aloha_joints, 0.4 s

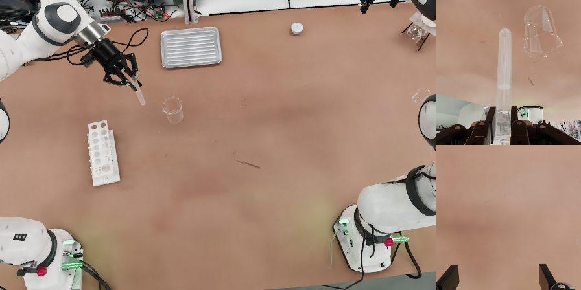R joints -2 1 0 -91 0 90 -11, 549 -545 452, -3 0 -100, 17 -99 -1, 88. L joints -8 25 -10 -97 -39 94 -51, 483 200 251, -53 -57 -63, 73 -69 0, 18. Camera -163 -25 1223, 39 -3 -92, -8 -100 -1
[-0.146, 0.445, -0.180, -1.699, -0.680, 1.634, -0.895, 0.21, -0.041, 0.016, 0.008, -1.586, 0.004, 1.564, -0.197, 1.00]

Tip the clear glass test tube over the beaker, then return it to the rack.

[-0.097, 0.325, -0.167, -1.874, -0.697, 1.623, -0.818, 0.00, -0.041, 0.016, 0.008, -1.586, 0.004, 1.564, -0.197, 1.00]
